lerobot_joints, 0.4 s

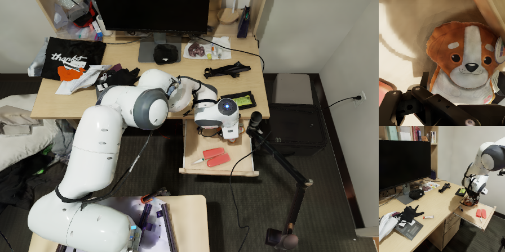R joints -17 62 -28 -97 69 159 42, 463 -495 -25, 19 -19 -96, 71 -65 27, 88. Camera -67 -272 1080, 45 -2 -89, -4 -100 0
{"j1.pos": -16.8, "j2.pos": 61.7, "j3.pos": -27.7, "j4.pos": -97.1, "j5.pos": 69.1, "j6.pos": 159.0, "j7.pos": 41.6, "grip.pos": 100}

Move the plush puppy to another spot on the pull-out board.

{"j1.pos": -17.4, "j2.pos": 65.5, "j3.pos": -28.1, "j4.pos": -92.8, "j5.pos": 68.0, "j6.pos": 157.3, "j7.pos": 44.7, "grip.pos": 100}
